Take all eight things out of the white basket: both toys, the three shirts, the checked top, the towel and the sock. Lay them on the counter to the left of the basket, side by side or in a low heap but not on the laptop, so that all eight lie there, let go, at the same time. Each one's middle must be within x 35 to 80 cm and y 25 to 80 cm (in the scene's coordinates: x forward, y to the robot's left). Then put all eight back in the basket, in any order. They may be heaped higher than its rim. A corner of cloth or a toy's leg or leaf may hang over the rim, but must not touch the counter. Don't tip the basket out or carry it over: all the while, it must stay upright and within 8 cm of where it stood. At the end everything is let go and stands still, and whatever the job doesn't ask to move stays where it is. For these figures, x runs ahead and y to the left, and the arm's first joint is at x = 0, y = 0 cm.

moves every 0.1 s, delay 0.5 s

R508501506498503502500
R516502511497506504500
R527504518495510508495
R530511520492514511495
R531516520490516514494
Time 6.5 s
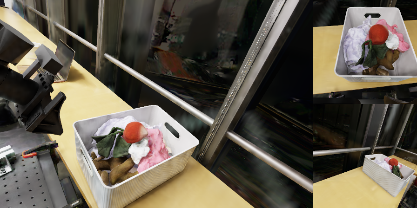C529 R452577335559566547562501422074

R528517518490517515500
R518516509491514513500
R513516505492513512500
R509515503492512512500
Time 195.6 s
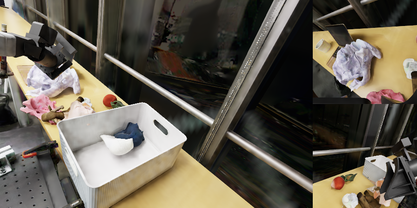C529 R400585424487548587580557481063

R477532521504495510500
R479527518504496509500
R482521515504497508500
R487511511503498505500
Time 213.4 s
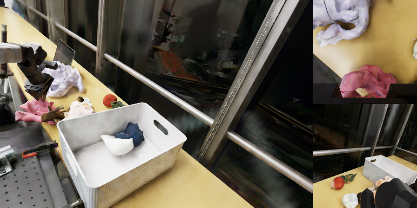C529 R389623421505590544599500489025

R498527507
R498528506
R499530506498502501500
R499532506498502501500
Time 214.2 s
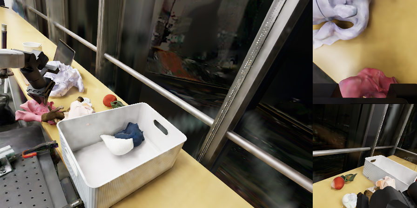C529 R389628423505589544599500489025

R499531501496501501500
R499531501496501501500
R499531501496502501500
R499530499496501501500
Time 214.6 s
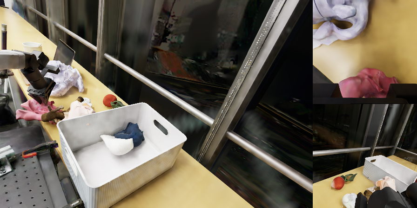C529 R389629424505589545599500489025

R499529497496501501500
R499528496495501501500
R499528495495501501500
R499527494495500501500
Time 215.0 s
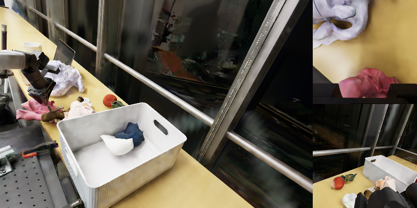C529 R389629425505589546599500488025

R499526493494500500500
R499526493494500500500
R499526492494500500500
R499526492494500500500
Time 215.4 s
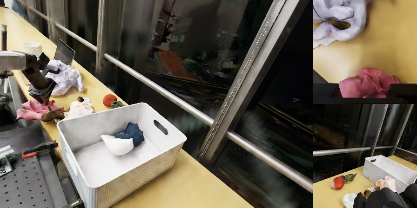C529 R389629426505588547599501488025

R499525492494500500500
R499525492494500500500
R499524491494500500500
R499524491494500500500
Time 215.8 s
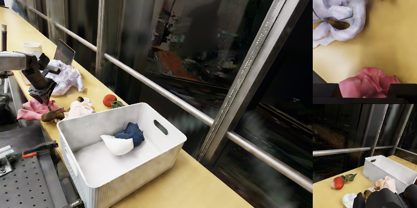C529 R389630427505588547599501487025

R499524491494500500500
R499524491494500500500
R499524491494500500500
R499524491494500500500
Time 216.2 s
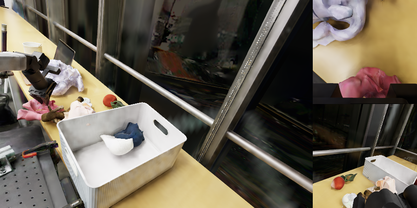C529 R389630427505588547599501487025

R499524491494500500500
R499524491494500500500
R500500500500500500500
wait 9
R501504500
R502506501
R507506506502501500500
R513506511504501499500
R520506516506502499500
R524506518507502499500
R523506514505502499500
R526507513505502498500
R527507511504501498500
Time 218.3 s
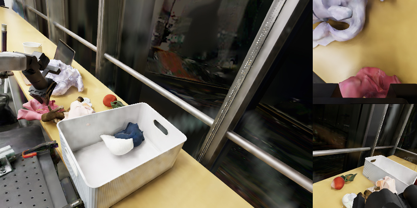C529 R389630428505587549599501487025

R526507509503501497500
R523507506
R521507505501500497500
R520507503
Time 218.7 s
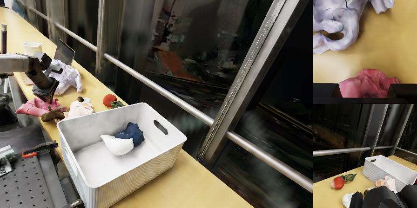C529 R391630432506584554599502486025

R520507502500500498500
R521507502500501498500
R521508502500501498500
R519507501
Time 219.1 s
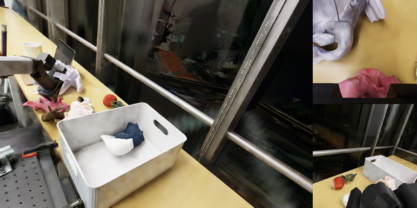C529 R395630436507581559599503485025

R517508499
R515508496
R514508495497500498500
R513508494497500498500
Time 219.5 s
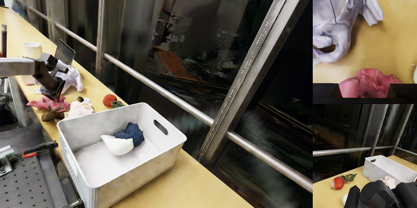C529 R397630438507579561599502485025

R513508494497500498500
R512508494497500498500
R510508494497500499500
R506508494497500499500
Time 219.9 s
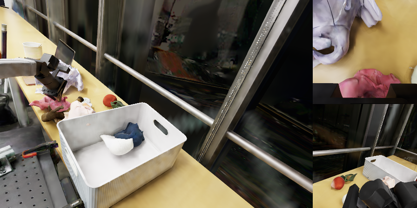C529 R398630439508578562599502484025

R503508493497500500500
R500508494497500500500
R499507494496500500500
R499506494496500500500
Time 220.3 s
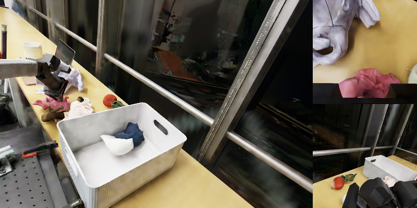C529 R400630440509577563599501485025

R499506494497500500500
R499506494497500500500
R499506494497500500500
R499506494497500500500
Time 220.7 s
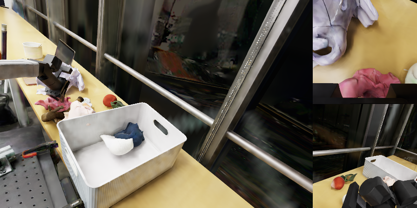C529 R401630440509577563599501485025

R499505494
R499505494
R499505494
R499505494
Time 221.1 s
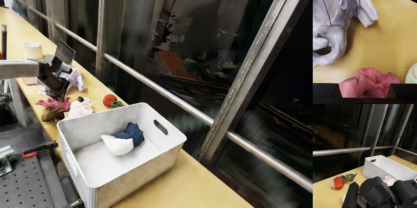C529 R401630440509577563599501485025

R499505495
R499505495
R499505495
R499505495
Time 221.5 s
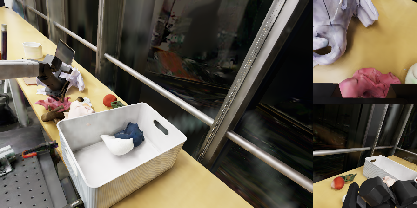C529 R401630440509578563599501485025

R499504495
R499505495
R499490495500500500500
R499476494502500500500
R496460499507500499500
R494444504511499498500
R488439520518498497500
R482431537526496497500
R483432538526497498500
R484433535524497499500
R483433530522497500500
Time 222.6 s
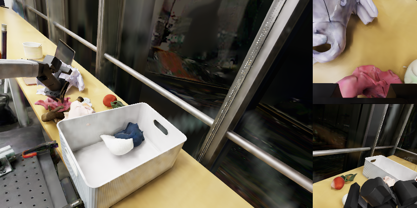C529 R402631437509579561599500485025

R483434528520497500500
R483435526520497500500
R483435526519497500500
R479435537525496500500
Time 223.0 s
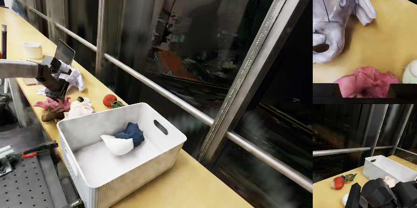C529 R402631439511576564599498485025

R477438548529495499500
R478447555531495499500
R480459555530495499500
R484476553527496499500
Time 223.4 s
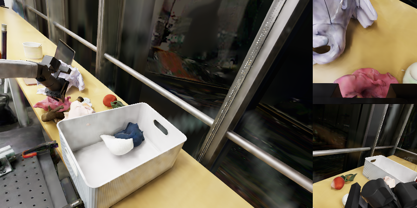C529 R401629440511574566599498486025

R488496548523496499500
R493511533515497500500
R497520520508498500500
R500518515506499500500
